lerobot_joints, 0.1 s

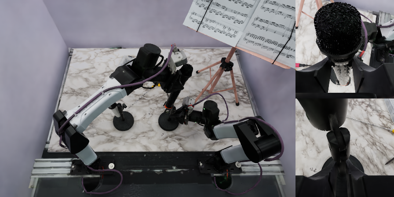R joints 21 82 11 56 -50 -12, 232 -82 95, 31 94 -15, 95 -31 1, 16. L joints -48 94 99 -30 29 5, 254 -89 343, 17 -91 -37, -96 -24 13, 36. Camera -169 47 963, 50 -1 -87, -1 -100 0
{"right_j1.pos": 20.5, "right_j2.pos": 81.7, "right_j3.pos": 11.4, "right_j4.pos": 56.4, "right_j5.pos": -50.0, "right_j6.pos": -11.8, "right_grip.pos": 18, "left_j1.pos": -47.7, "left_j2.pos": 93.6, "left_j3.pos": 99.2, "left_j4.pos": -30.3, "left_j5.pos": 29.3, "left_j6.pos": 4.6, "left_grip.pos": 41}

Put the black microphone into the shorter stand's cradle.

{"right_j1.pos": 20.4, "right_j2.pos": 81.7, "right_j3.pos": 11.5, "right_j4.pos": 54.5, "right_j5.pos": -49.5, "right_j6.pos": -12.5, "right_grip.pos": 0, "left_j1.pos": -51.8, "left_j2.pos": 88.8, "left_j3.pos": 91.5, "left_j4.pos": -25.5, "left_j5.pos": 22.2, "left_j6.pos": 9.5, "left_grip.pos": 0}
